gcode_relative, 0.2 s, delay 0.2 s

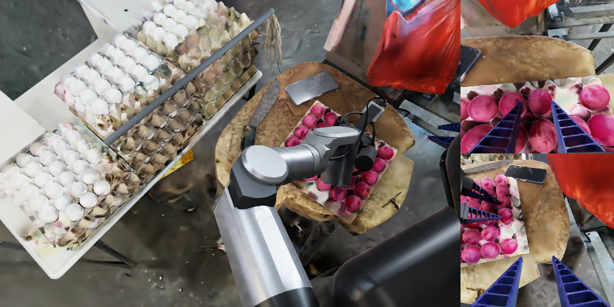R 227 -401 260, 68 18 -71, 26 -97 0, 44. L 339 -264 181, 28 -71 -65, -93 -37 0, 44. Camera 128 256 984, 36 -18 -91, -44 -90 0

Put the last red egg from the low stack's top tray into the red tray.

T1 G91 G1 X0.0 Y0.0 Z0.0 A0.0 B0.0 C0.0 S44.1
T2 G91 G1 X-10.7 Y28.1 Z18.7 A-0.1 B0.2 C0.1 S69.9
